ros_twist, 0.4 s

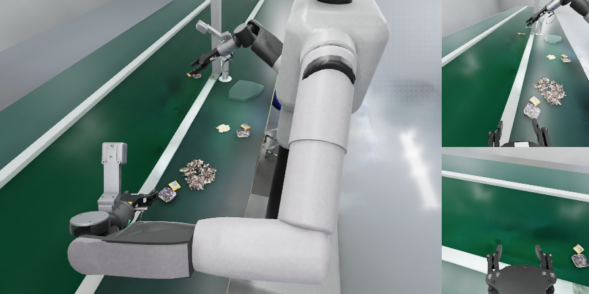R 468 -327 140, 80 20 -57, 25 -97 1, 70. L 389 319 98, 23 -77 -59, -96 -29 0, 63. Camera 65 684 663, 20 -71 -67, -96 -27 0

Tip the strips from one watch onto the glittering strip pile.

right_twist: {linear: {x: 0.000, y: 0.000, z: 0.000}, angular: {x: 0.00, y: 0.00, z: 0.00}}
right_gripper: {position: 0.070}
left_twist: {linear: {x: -0.041, y: -0.099, z: -0.059}, angular: {x: -0.07, y: -0.01, z: -0.91}}
left_gripper: {position: 0.063}
